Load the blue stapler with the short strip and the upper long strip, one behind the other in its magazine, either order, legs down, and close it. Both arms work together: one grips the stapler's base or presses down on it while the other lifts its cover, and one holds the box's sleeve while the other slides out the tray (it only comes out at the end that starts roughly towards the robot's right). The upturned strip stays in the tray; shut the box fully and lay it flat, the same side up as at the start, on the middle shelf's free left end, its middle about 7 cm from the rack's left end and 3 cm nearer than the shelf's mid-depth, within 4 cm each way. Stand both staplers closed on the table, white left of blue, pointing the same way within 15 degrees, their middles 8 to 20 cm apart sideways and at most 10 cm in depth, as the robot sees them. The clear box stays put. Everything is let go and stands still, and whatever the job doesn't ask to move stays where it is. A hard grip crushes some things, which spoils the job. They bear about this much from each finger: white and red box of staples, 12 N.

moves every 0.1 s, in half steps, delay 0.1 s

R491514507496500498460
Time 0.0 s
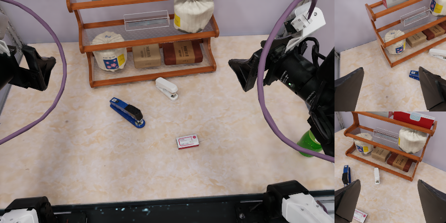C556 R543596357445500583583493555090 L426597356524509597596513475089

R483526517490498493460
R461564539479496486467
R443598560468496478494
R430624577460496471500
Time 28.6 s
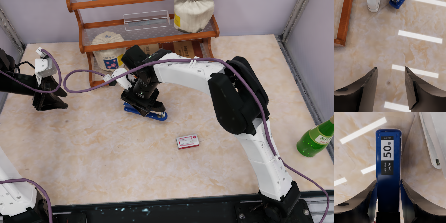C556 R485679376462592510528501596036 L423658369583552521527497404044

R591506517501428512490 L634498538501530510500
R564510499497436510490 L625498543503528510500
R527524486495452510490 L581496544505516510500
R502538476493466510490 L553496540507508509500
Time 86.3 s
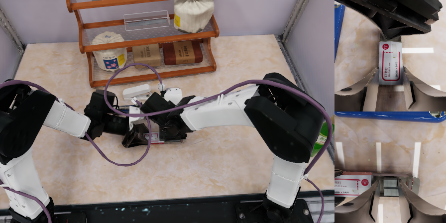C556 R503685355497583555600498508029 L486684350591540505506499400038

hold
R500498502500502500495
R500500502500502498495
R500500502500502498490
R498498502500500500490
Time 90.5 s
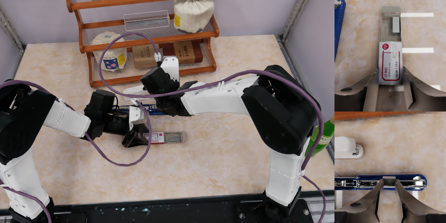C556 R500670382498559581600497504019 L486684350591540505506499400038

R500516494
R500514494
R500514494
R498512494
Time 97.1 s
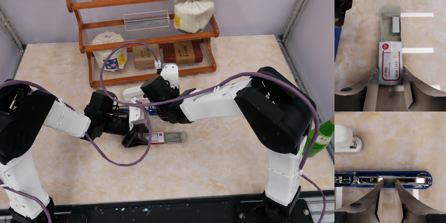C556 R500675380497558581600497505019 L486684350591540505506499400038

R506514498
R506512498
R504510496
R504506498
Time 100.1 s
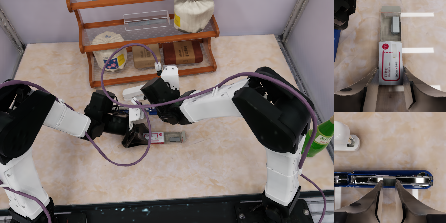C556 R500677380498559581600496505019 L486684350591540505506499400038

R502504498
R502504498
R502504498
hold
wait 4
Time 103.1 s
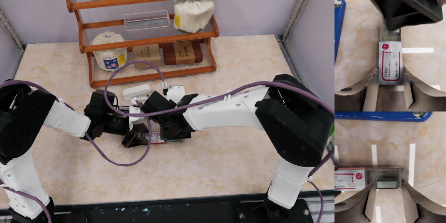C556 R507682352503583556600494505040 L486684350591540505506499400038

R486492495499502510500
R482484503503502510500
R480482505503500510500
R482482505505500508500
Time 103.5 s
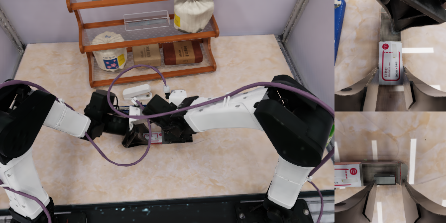C556 R507683351502584554600494504040 L486684350591540505506499400038

R482482505505500508500
R482482505505500508500
R483482507505500508500
R487482509506500506500
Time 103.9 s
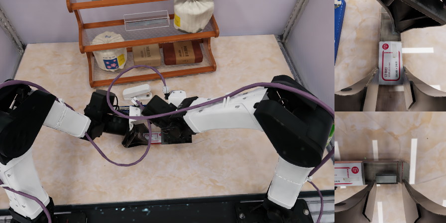C556 R507683350502584554600495504040 L486684350591540505506499400038

R489482509504500506500
R491484507504500504500
R494488506
R494492506
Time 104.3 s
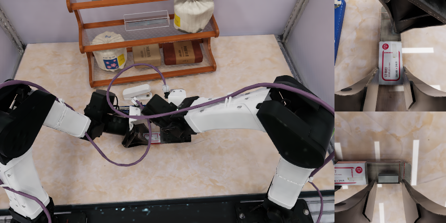C556 R506682351500583555600497504040 L486684350591540505506499400038

R496494504
R496496504
R496496504
R498498504
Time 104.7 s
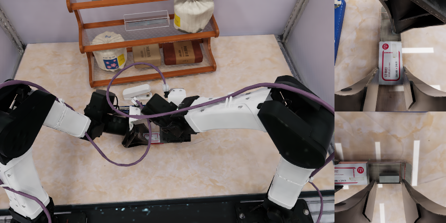C556 R505681351499583556600498504040 L486684350591540505506499400038

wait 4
R502506500
R502508500
R502516500
R502522500500498498500
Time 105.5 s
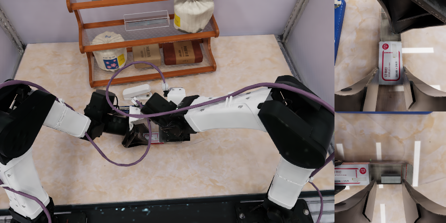C556 R505681351499583556600499504040 L486684350591540505506499400038

R504524500
R506530496
R512532495496498494500
R515534491496498494500
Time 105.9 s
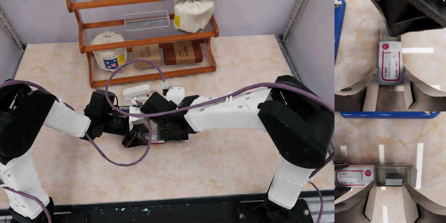C556 R503680353496582558600502504040 L486684350591540505506499400038

R519536489495498492500
R521536490495498490500
R523538488493498489500
R523538486493498487500
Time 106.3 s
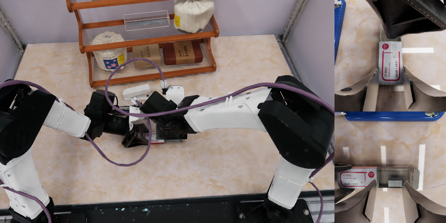C556 R502680353495581558600503504040 L486684350591540505506499400038

R523536488493498489500
R517524491495498492500
R508510497
R506504496
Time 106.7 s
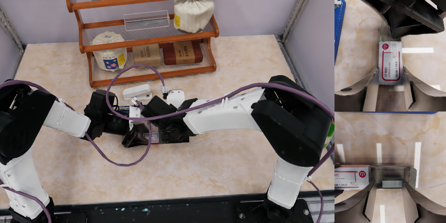C556 R504684352498582557600499505040 L486684350591540505506499400038

R506504496
R504504496
R504504496
R504504496
R504504496
R504504496
R504504496
R504504496
R504498496
R502492496
R506490496
R508488495
R506486496
R506486496
R504486496
R504486496
R504486496
R504486496
R502486498
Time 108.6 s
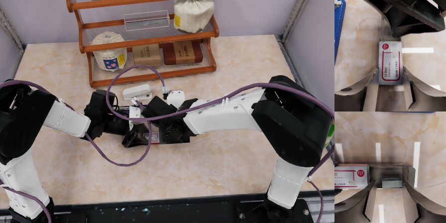C556 R506684350500584555600497506040 L486684350591540505506499400038

R496484504
R496486506
R493490508
R491492509504502504500
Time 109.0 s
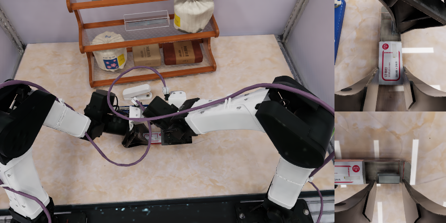C556 R506683350499584554600497506040 L486684350591540505506498400038

R491494509
R491494507
R491494507
R491494507
R491494507
R491494507
R492496505
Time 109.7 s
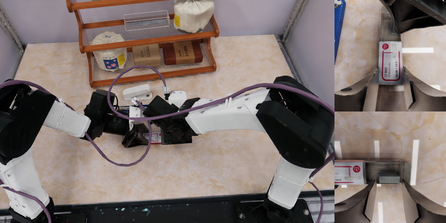C556 R506683350499584555600497506040 L486684350591540505506498400038

R494496506
R496496504
R496496504
R496496504
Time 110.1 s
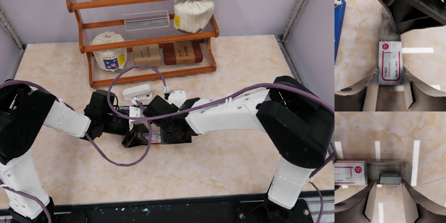C556 R506683351499583555600498506040 L486684350591540505506498400038

R498496504
R498498504
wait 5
R504502500
R506502500
R508502501
R508502501
R506504500
R506506498
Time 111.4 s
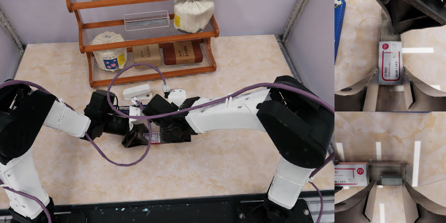C556 R506682351498583556600499505040 L486684350591540505506498400038

R504508498
R506512496
R506514496
R508516495
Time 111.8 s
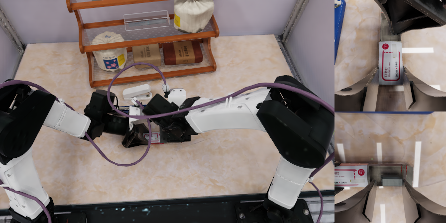C556 R505682352498583556600500505040 L486684350591540505506498400038

R508518495
R511520493
R513522493498498496500
R513522491496498494500
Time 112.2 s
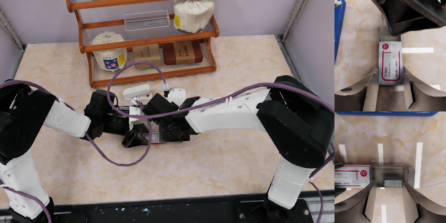C556 R504682352497582557600501505040 L486684350591540505506498400038

R515522491496498494500
R517522489497498492500
R517522489497498492500
R517522489497498492500
R515522489496498494500
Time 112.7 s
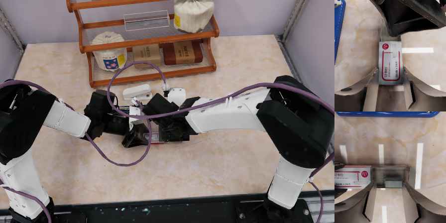C556 R505683352497582557600500505040 L486684350591540505506498400038

R511516493496498496500
R504506496
hold
hold
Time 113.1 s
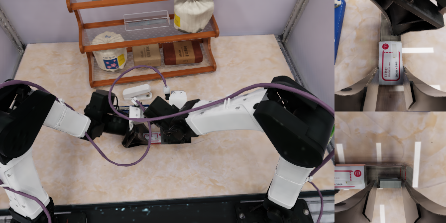C556 R506684351498583556600499505040 L486684350591540505506498400038

hold
R500502498498500500495
R500502498498500500495
R500502498498500500490
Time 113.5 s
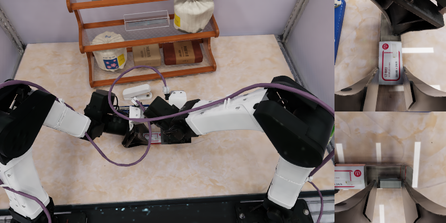C556 R506684351498583556600498505036 L486684350591540505506498400038

R500500498498500500491
R500500498500500500493
R500500498500500500495
hold
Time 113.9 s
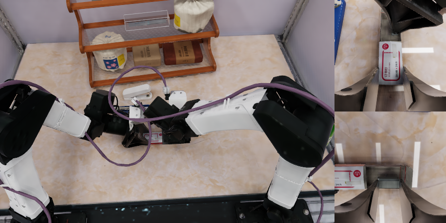C556 R506685351498583556600498505032 L486684350591540505506498400038

hold
R500500498500500500506
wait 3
R502496500
R502492500
R502484500
R500476498
R500472498
R500468500
R498468502
R498468504
R494468504
R494468504
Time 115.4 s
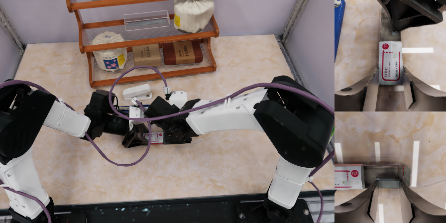C556 R507684351499583556600497505032 L486684350591540505506498400038

R494468504
R494468504
R492472505
R490478505
R490488505
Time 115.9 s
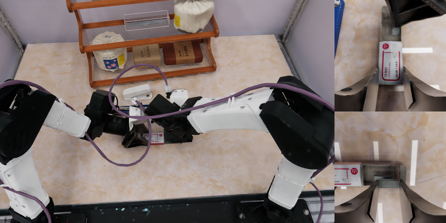C556 R508681351500583555600496505032 L486684349592540504506498400038

R488496505
R488498505
R488498505
R490498505
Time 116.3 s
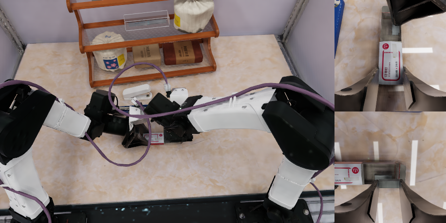C556 R508681351500583555600496505032 L486684349591540504506498400038

R492500505
R492500503
R494500502
hold
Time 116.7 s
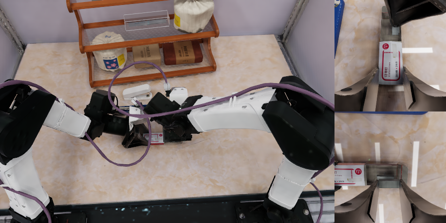C556 R507680352499583556600498505032 L486684349591540504506498400038

hold
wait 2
R500490502506500498500
R500476506514500499500
R499448516530500498500
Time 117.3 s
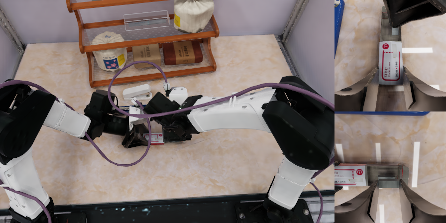C556 R506680351498583556600498505032 L486684349591540504506498400038

R502422526546500499500
R512416561550502498500
R523428592548504496500
R539460621537506491500
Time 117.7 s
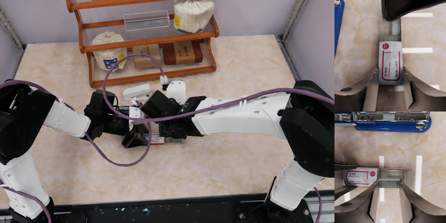C556 R502668356493570571600502508032 L486684349591540504506498400038

R546482638527506488500
R540498633521504488500
R525508620517498487500
R506524583513494491500
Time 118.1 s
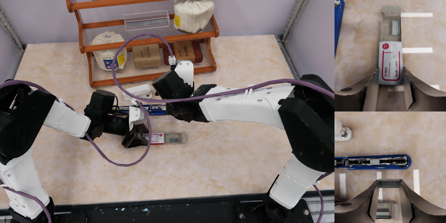C556 R510666376500562579600498501032 L486684349591540504506498400038

R496536550508492495500
R494538524504494498500
R497540512
R504534504
